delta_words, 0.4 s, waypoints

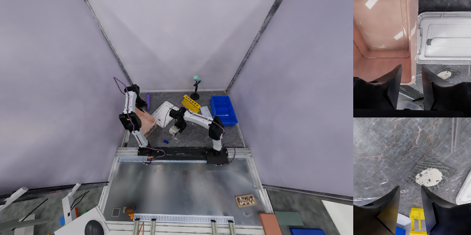R 16 827 357, -10 98 -17, -79 3 61, 37. L -329 761 513, -6 100 6, 63 0 77, 33. Camera 955, -3 87 49, 100 4 0

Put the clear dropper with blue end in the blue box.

R left 130 down 70 near 41 tipaway 3 ccw 15 open 1 L right 0 close 1
